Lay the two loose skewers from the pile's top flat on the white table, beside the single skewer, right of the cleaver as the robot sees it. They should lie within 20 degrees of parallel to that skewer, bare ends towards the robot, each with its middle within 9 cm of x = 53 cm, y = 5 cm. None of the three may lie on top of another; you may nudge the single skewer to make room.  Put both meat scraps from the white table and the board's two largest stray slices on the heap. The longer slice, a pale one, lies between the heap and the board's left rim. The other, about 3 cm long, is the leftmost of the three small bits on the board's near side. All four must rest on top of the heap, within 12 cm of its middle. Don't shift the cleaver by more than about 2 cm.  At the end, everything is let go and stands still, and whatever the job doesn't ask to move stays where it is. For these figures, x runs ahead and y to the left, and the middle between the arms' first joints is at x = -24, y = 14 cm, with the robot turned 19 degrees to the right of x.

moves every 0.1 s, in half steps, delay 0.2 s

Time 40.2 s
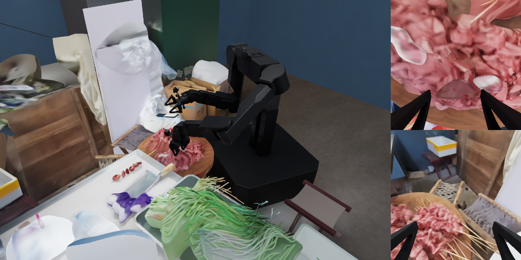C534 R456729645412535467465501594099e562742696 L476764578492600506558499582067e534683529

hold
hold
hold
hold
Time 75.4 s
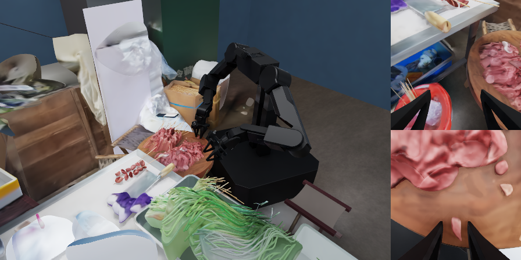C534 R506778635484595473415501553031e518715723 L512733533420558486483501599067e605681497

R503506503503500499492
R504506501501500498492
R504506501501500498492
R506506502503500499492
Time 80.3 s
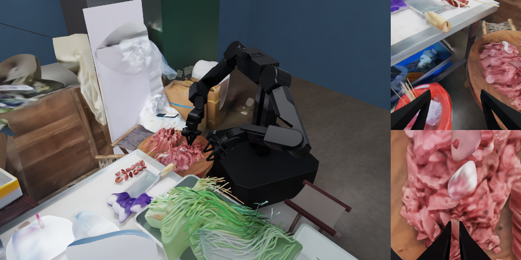C534 R492767600483595473416500554010e500714689 L512733533420558486483501599067e605681497

R513514492501498496510
R513512494
R512514496
R512514496
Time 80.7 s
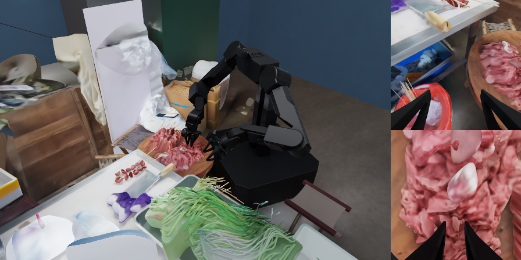C534 R491767599483595473416500554024e500714689 L512733533420558486483501599067e605681497

R512512496
R510506497
R504504499
R503504499
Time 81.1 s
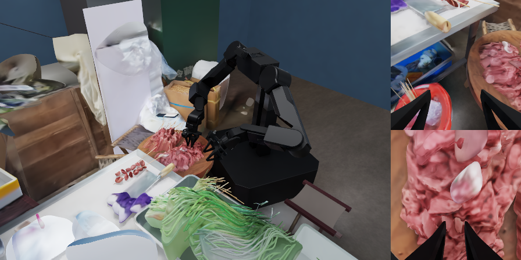C534 R492768599484595473415500553024e500715688 L512733533420558486483501599067e605681497

hold
hold
hold
hold
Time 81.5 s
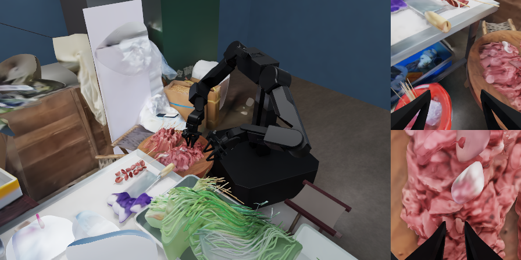C534 R493769599484595473415501553024e500714688 L512733533420558486483501599067e605681497

R498466510499498502500
R495430519499498504500
R479400539489490519500
R458392564485484531500
R463420580488484528500
R468438571486486527500
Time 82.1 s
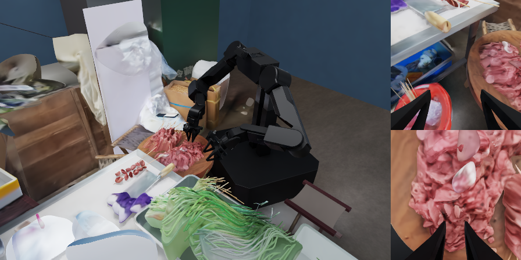C534 R492759604481594471413497549024e498711694 L512733533420558486483501599067e605681497

R473444563487488525500
R471452568489488524500
R470460572489488524500
R473468569492490523500
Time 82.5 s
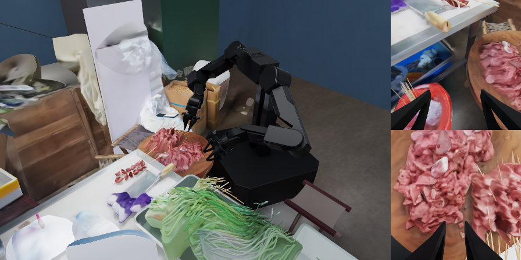C534 R487749616470587460409486540024e498701712 L512733533420558486483501599067e605681497

R476474572492490523500
R479476571489486524500
R477482570494490521500
R474484572494492521496
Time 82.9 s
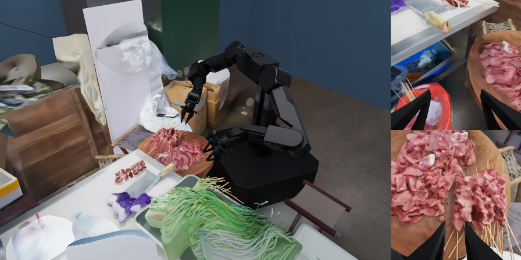C534 R481744628461577450409475532024e502692728 L512733533420558486483501599067e605681497

R476484568491488524500
R474492573497492520500
R468498576497492520500
R461500578493490525500
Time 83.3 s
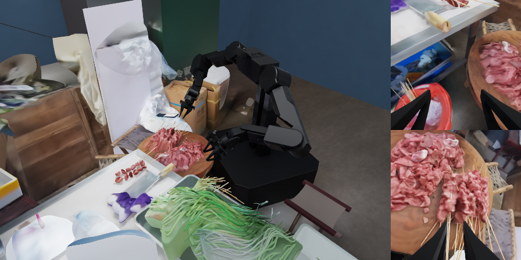C534 R478742639456567440410464526021e508683740 L512733533420558486483501599067e605681497

R464510583500496519500e536466541
R464516583501496520500e534472536
R465506574494490523500
R460510581499494521500
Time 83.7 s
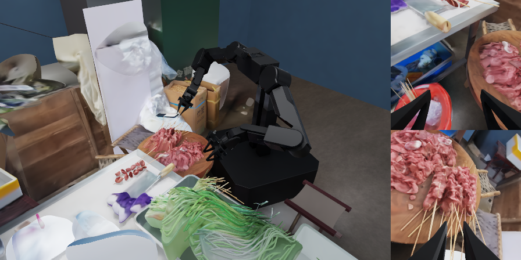C534 R473742650453555431414453521021e513676748 L512733533420558486483501599067e605681497

R456516586501496522500
R460518581498494523500
R461524586501494522500
R459530585501494520500
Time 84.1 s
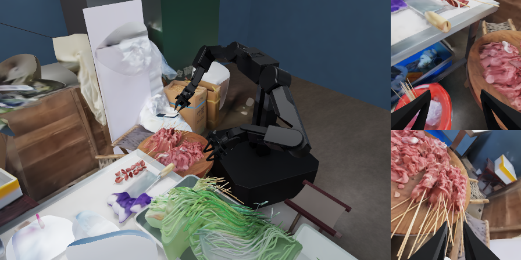C534 R468743661453542423420442517021e517673751 L512733533420558486483501599067e605681497

R457534584500494519500
R459540583500494519500
R473534556504498512500
R475542540504500508500
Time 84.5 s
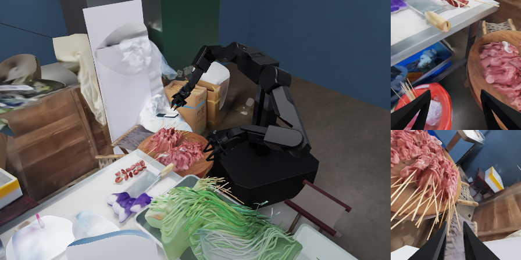C534 R461747674453531417428432515021e518674751 L512733533420558486483501599067e605681497

R473544533497494509500
R464562547500496511500
R474546542504500508500
R479542518506504502500
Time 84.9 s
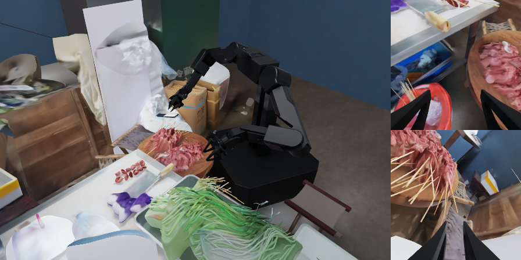C534 R456754681455525414432428515021e516680749 L512733533420558486483501599067e605681497

R482538496
R481538481
R482528485
R479514494
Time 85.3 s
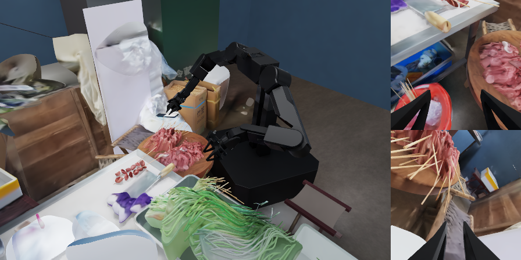C534 R453763684453526415433427515021e515687744 L512733533420558486483501599067e605681497

R482504491
R486498484e502510494
R490496480e501510496
R487490483
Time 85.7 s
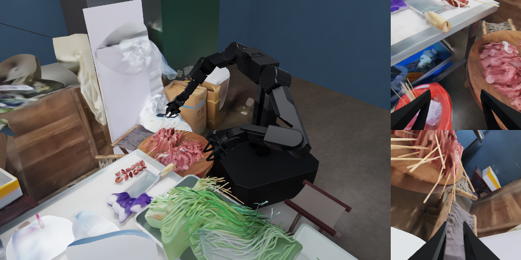C534 R451768682454527416433427514021e513691741 L512733533420558486483501599067e605681497

R496500488
R495498485
R494496487
R494494494
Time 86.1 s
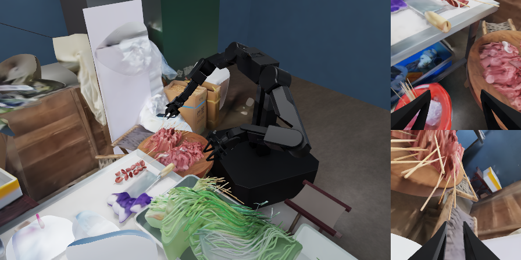C534 R450768679453526416433427514021e513692740 L512733533420558486483501599067e605681497

R494494498
R494494498
R494494498
R494494498
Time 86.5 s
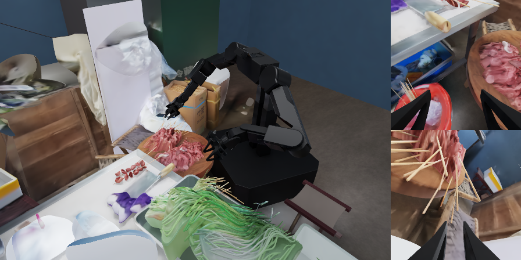C534 R450768678454526415433427514021e513693739 L512733533420558486483501599067e605681497

R496494499
R496496499
R496496499
R498496499
R498496499
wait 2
R498498489
R497498480499496502500
R498498470497494501500
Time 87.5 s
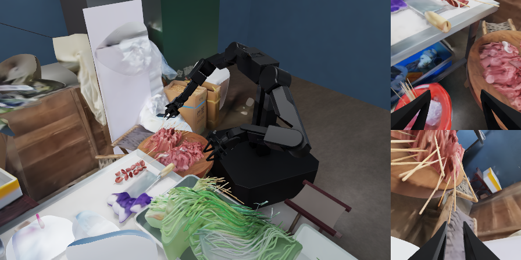C534 R449768678453526416434426514021e513693739 L512733533420558486483501599067e605681497

R499502468
R501506473
R503504474499498497500
R503502469
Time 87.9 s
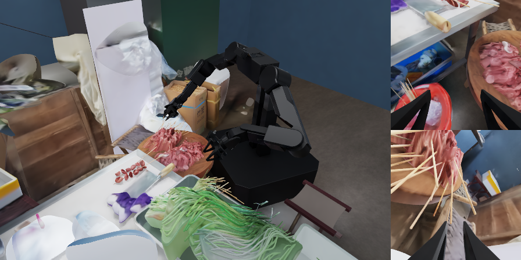C534 R448767673454525415435425513021e512694737 L512733533420558486483501599067e605681497

R501502467
R503502467
R505502468
R509502476498496499479
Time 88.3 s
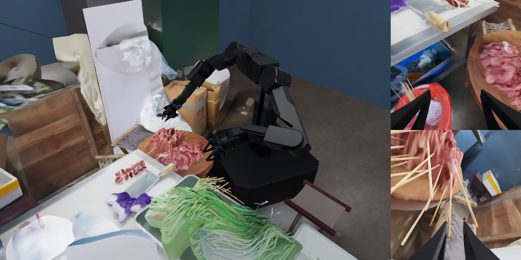C534 R446767669454525415435426514021e511695736 L512733533420558486483501599067e605681497

R513502481498496499479
R513504488499496497493
R512504490
R512504490
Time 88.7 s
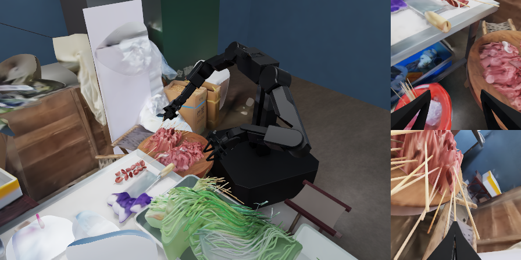C534 R446767667454525415435425514000e510695735 L512733533420558486483501599067e605681497

R510502491
R507500492496504501500
R502500494491510501500
R505504498488510498500
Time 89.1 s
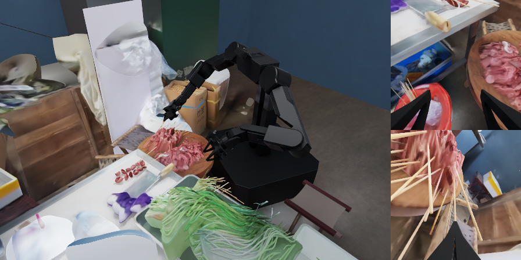C534 R446767666454524415435425514000e510696735 L512733533420558486483501599067e605681497

R508508503488510498500
R503504510487510500500
R500502511487510502500
R499506521489508502500
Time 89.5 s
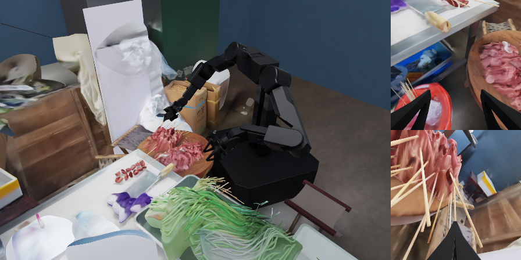C534 R446766665450517415437426522000e511698734 L512733533420558486483501599067e605681497

R499510532489504500500
R494512547494502498500
R491510554499500497500
R487504555498496499500
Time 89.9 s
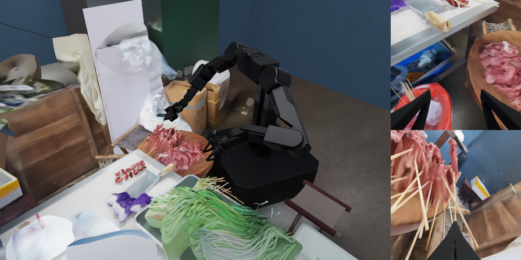C534 R447764665450507414438427530000e512700733 L512733533420558486483501599067e605681497

R482496557496494501500
R472482554499496502500
R469470546501498503500
R473450535501498503500
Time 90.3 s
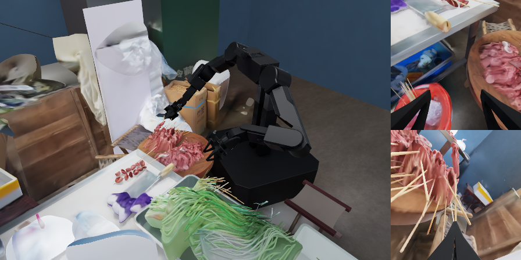C534 R448764671457504410435429528000e512699733 L512733533420558486483501599067e605681497

R474442537505500504500
R479422522505502504500
R483410500504502501500
R496436492
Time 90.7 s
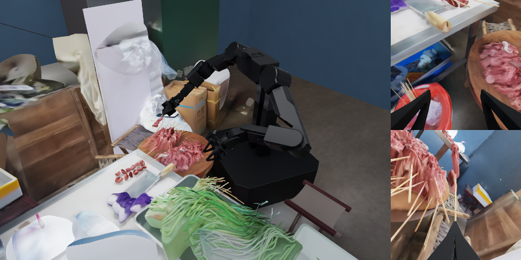C534 R444756675459505409434429525000e511694736 L512733533420558486483501599067e605681497

R496464499e510490514
R497490509e510502508
R500498513
R507508511
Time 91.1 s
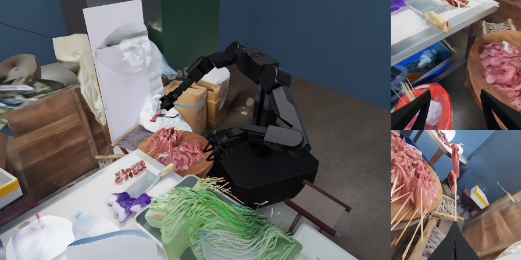C534 R442746673460505409435428525000e511688740 L512733533420558486483501599067e605681497

R507508511
R504504508
R500500506
R498496506
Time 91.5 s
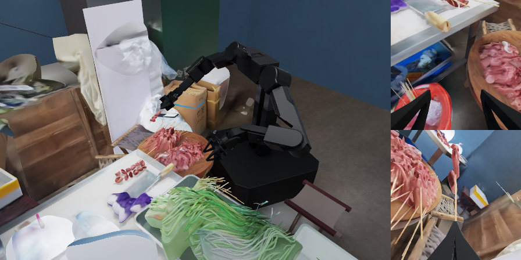C534 R442747673459505409435428525000e512688741 L512733533420558486483501599067e605681497

R498498506
R501500504
R501500504
hold
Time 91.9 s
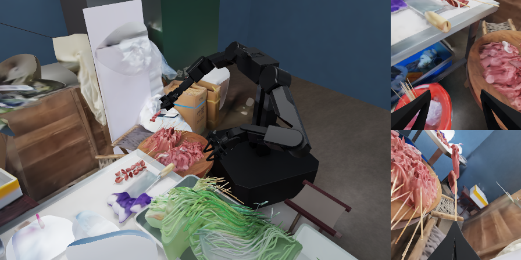C534 R442746673459505409435428525000e512688741 L512733533420558486483501599067e605681497

hold
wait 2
R500470489501502503500
R501442479
R507422445504506508500
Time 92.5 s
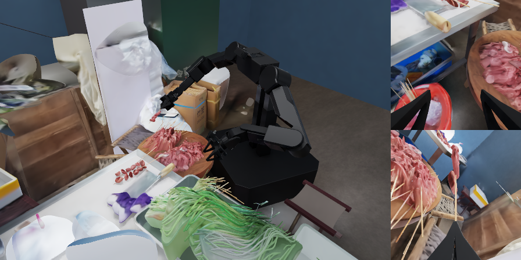C534 R442746674458506409435428525000e512688742 L512733533420558486483501599067e605681497

R505422417506514513500
R518430396502506513500
R518446402502504511500
R507454415504510512500
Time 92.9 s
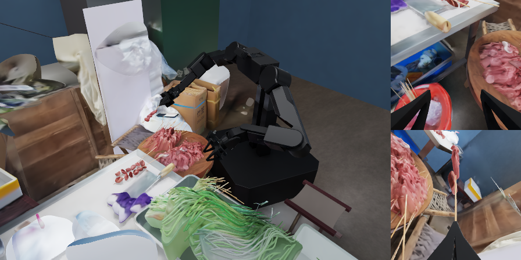C534 R442736666448511415441424526000e514683745 L512733533420558486483501599067e605681497

R506464436499502508500
R513470424497500508500
R500476423507512511500
R507468403504510512500
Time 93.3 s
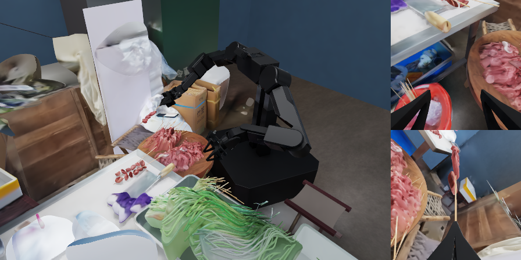C534 R443730655441513420448419526000e513684744 L512733533420558486483501599067e605681497

R513474422497500508500
R511480428500502506500e486534467
R500486430509514510500
R507474403502512511500
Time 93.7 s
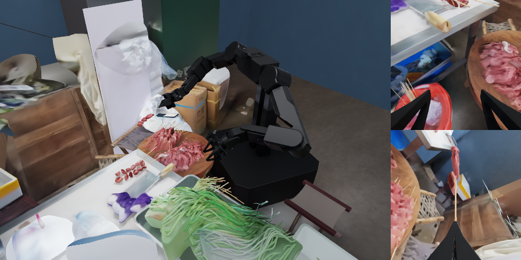C534 R443727643433513427455414525000e510689739 L512733533420558486483501599067e605681497

R513476424497502508500
R506476430499504508500
R498484429509514512500
R504482400507510511500
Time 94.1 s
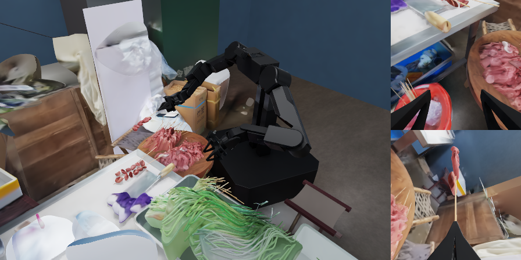C534 R443724632425513435463410524000e506696731 L512733533420558486483501599067e605681497

R506484424502502507500
R502490437504504506500
R493496436511514510500
R499488402507512511500
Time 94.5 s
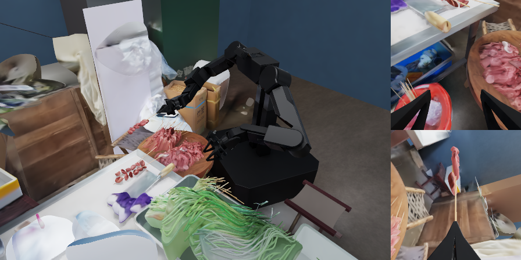C534 R443722621419512442471407522000e502701720 L512733533420558486483501599067e605681497

R500494428502504505500
R492500440506506506500
R482506443514516509500
R491498407509512510500
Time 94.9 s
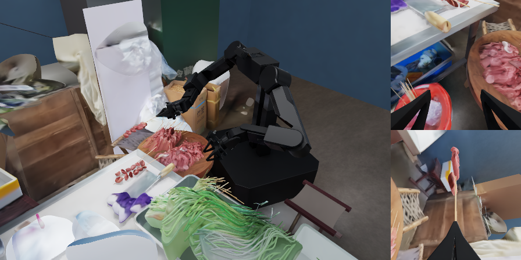C534 R443721609414510450478404519000e499705707 L512733533420558486483501599067e605681497

R501492426504502506500
R492502440507504505500
R481508440510512508500e494512421
R488506411508510507500e496514394
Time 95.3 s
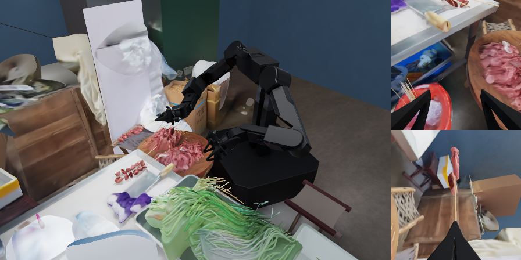C534 R442720598410508457484403516000e496708694 L512733533420558486483501599067e605681497

R497498431501504503500
R484496445
R474504442504504506500
R481510417
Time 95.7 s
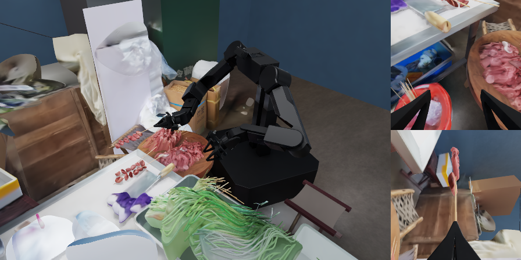C534 R442722586408508462486402513000e496710681 L512733533420558486483501599067e605681497

R493500436
R487510447
R481522446
R486526433
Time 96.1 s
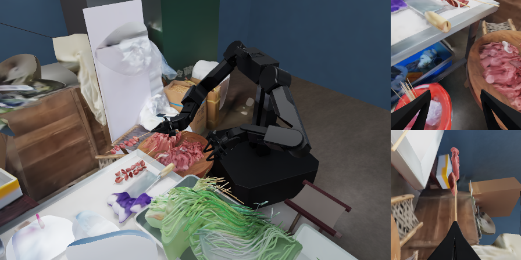C534 R439724576407507463488402513000e496710669 L512733533420558486483501599067e605681497

R496510447
R490514469
R489520477
R494524475
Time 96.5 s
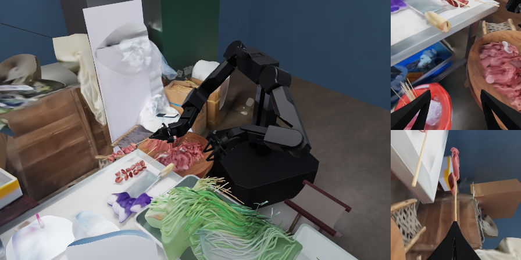C534 R438729567407507463487402513000e498710660 L512733533420558486483501599067e605681497

R500518470
R501514475
R502514482
R503512486
